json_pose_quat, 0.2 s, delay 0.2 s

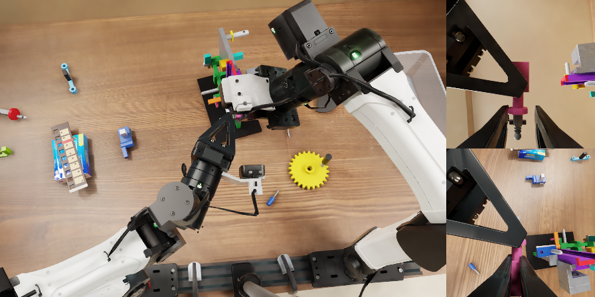R 252 -12 307, 9 58 -81, 98 10 18, 8. L 245 20 300, 88 -46 12, 18 9 -98, 25. Camera -41 47 891, 37 -2 -93, -8 -100 -1
{"right": {"position": [0.252, -0.012, 0.307], "rotation": [0.161, -0.615, -0.725, -0.264], "gripper": 0.008}, "left": {"position": [0.245, 0.020, 0.300], "rotation": [0.437, -0.299, 0.593, -0.606], "gripper": 0.025}}

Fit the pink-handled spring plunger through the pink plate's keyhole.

{"right": {"position": [0.253, -0.010, 0.307], "rotation": [0.163, -0.618, -0.723, -0.261], "gripper": 0.000}, "left": {"position": [0.226, 0.030, 0.297], "rotation": [0.439, -0.299, 0.595, -0.604]}}
